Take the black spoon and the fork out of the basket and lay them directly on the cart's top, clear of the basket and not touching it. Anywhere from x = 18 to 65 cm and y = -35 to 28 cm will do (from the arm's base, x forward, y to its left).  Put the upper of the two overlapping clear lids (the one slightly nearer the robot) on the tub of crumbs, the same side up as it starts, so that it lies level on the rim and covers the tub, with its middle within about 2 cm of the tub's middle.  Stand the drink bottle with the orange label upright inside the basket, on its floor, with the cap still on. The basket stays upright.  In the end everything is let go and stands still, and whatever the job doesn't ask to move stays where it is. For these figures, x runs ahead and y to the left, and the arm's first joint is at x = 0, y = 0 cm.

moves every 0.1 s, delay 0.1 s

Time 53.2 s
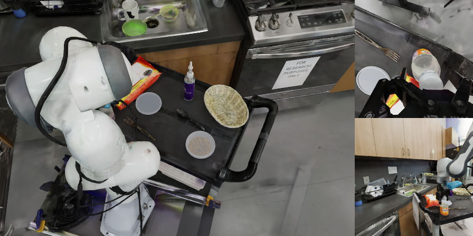C560 R425747404500600499400500507088e454602325

R502502499
R502502499
R501501499
hold
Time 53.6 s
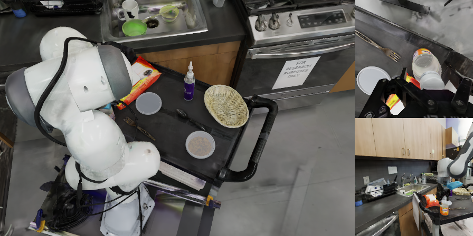C560 R425747404500600500400500508088e454602325

hold
hold
hold
hold
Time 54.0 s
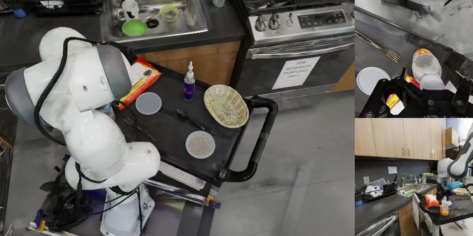C560 R425747404500600500400500508088e454602325

R501499500500500500460
R500499500500500500460
R500499500500500500460
R500499500500500500460
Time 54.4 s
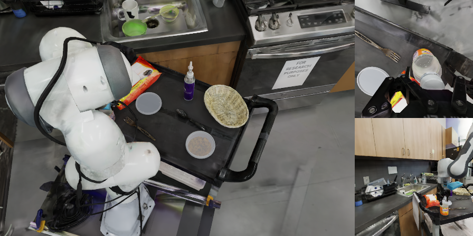C560 R425747404500600500400500508069e454602325

R500499500500500500460
R500499500500500500460
R500499499500500500460
R500499499500500500460
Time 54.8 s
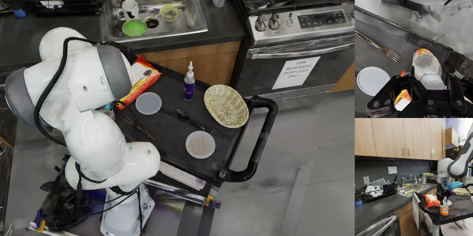C560 R425747404500600500400500508056e454602325

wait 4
R500489499
R500479499
R501458499
R502441498
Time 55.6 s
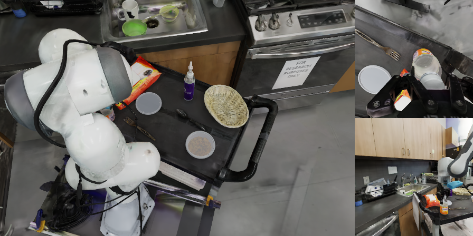C560 R425745405500600501400500508056e454602322

R514442497499502501490
R526450496499503502490
R535463494498504502490
R542477494498504503490
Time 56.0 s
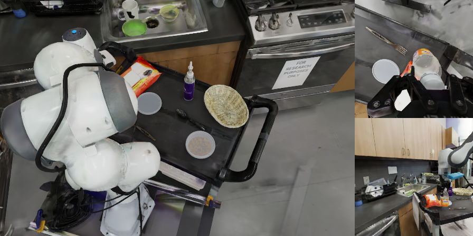C560 R430730405502600502401502511056e458602308

R546486493497504502490
R548492493497504502490
R536495494498502501490
R536496495498502501490
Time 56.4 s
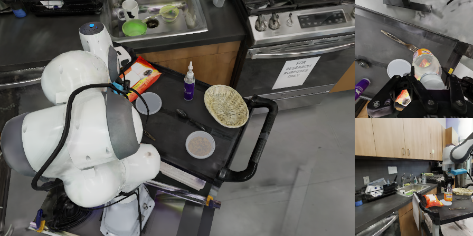C560 R443725404501600502402500518056e459604299

R539496496498502501490
R545495496498502501490
R536496497
R537497497498502501490
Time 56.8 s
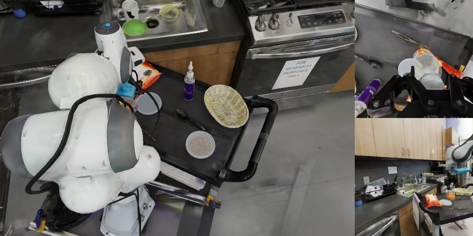C560 R455724404501600502403500522056e460604297

R539498497498502501490
R545498497498503501490
R536498497
R538498498498502501490
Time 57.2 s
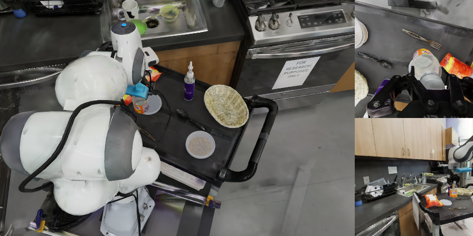C560 R466724403501600502404500527056e459604296

R540498499498502501490
R546498500498503501490
R537498502
R539498503498502502490
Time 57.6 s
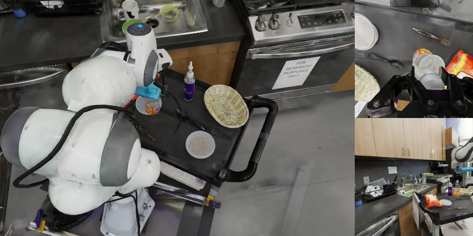C560 R477723402501600502405500532056e459604296

R542500504498502501490
R549501505497502501490
R540502505497501501490
R542502506497502501490
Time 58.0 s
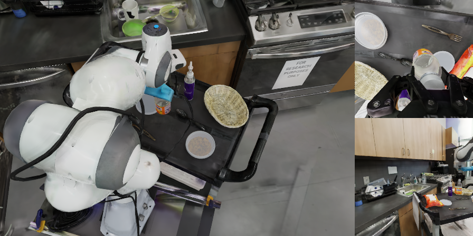C560 R488723401501600503407500536056e460604297

R545502507497502501490
R551502507497503501490
R543503506498502501490
R544504507497502501490
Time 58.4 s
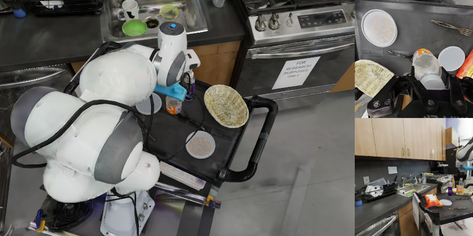C560 R499722402500600502408499540056e461603301

R546504509498502500490
R552504510498503500490
R544504509
R546506511498502500490
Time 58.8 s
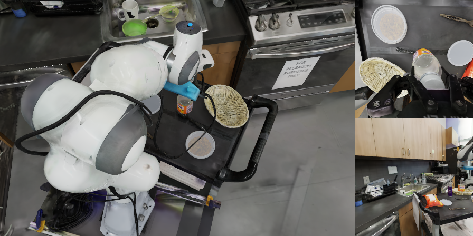C560 R511722402500600502410499544056e463602307

R548506513498502500490
R553506515498503500490
R544506514
R545507516499503501490
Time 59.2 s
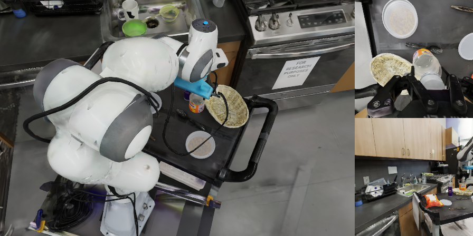C560 R522722404501600501412501548056e465602313

R546508518499503502490
R551508519500504502490
R542508517499503502490
R541508517499503502490
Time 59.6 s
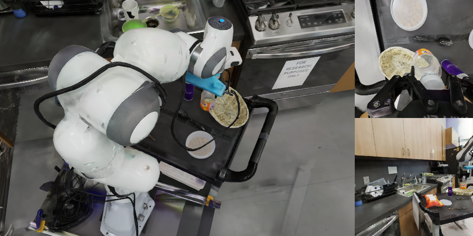C560 R534722406501600501414501552056e469602321

R538508517
R536507517499502502490
R534507515
R529507513499501502490
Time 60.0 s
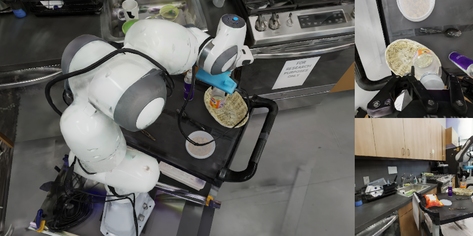C560 R543723409502600501416501555056e472604329

R521506511
R518506509498500502490
R515505508499500503490
R515505507499500503490
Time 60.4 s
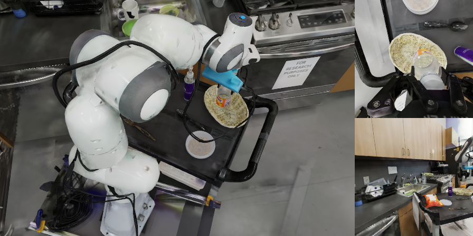C560 R549723411502600501417501556056e473605334

R515505507499500503490
R515505507498500503490
R515505507498500503490
R512505506499500503490
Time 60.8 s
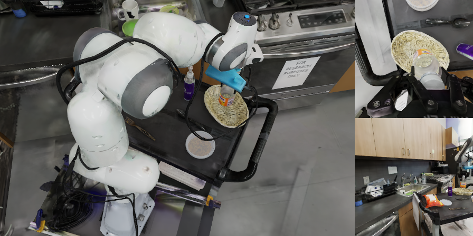C560 R552723412502600501418501558056e474605336

R509505505499499503490
R506505504499499503490
R505505504499499503490
R504504504499499503490
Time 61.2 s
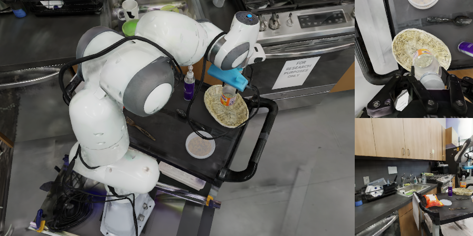C560 R553724413502600501419501558056e475606338

R504504504499498503490
R505504503
R504504503
R502503502
